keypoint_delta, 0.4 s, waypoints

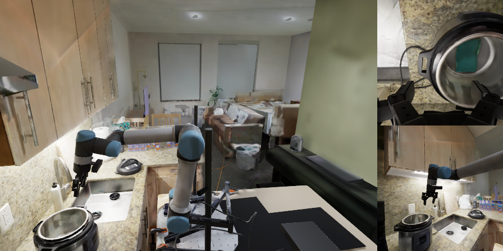R -532 572 846, -23 97 -4, 14 0 -99, 73. Camera 1042, 0 28 96, 100 0 0

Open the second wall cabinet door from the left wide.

R540349605462486467449486528
